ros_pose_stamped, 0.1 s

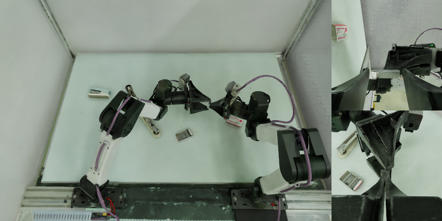R 343 -140 146, 50 86 -15, 86 -50 -2, 1. L 362 -121 134, 9 -100 -3, 6 -2 100, 56. Camera -180 13 973, 51 3 -86, 2 -100 -3
right_pose: {position: {x: 0.3435, y: -0.1403, z: 0.1457}, orientation: {x: -0.660, y: -0.373, z: -0.562, w: 0.331}}
right_gripper: {position: 0.0012}
left_pose: {position: {x: 0.3615, y: -0.1207, z: 0.1344}, orientation: {x: 0.715, y: 0.053, z: 0.014, w: 0.697}}
left_gripper: {position: 0.0558}

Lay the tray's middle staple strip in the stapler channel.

right_pose: {position: {x: 0.3434, y: -0.1404, z: 0.1458}, orientation: {x: -0.660, y: -0.373, z: -0.562, w: 0.330}}
right_gripper: {position: 0.0057}
left_pose: {position: {x: 0.3614, y: -0.1198, z: 0.1377}, orientation: {x: 0.712, y: 0.050, z: 0.017, w: 0.700}}
left_gripper: {position: 0.0562}
